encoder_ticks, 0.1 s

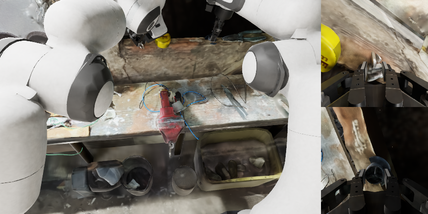R joints 0 50 -1 -59 9 111 -122, 782 -284 181, 4 13 -99, 96 -29 0, 34. L joints -30 42 9 -76 16 129 67, 746 52 187, 31 22 -93, -58 81 0, 27. Camera -6 0 799, 54 -3 -84, -5 -100 0
2048,2617,2035,1374,2151,3311,663,34,1709,2526,2153,1178,2234,3513,2810,27

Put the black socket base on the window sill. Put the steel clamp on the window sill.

2048,2623,2034,1387,2151,3305,665,52,1709,2526,2153,1178,2233,3513,2810,45
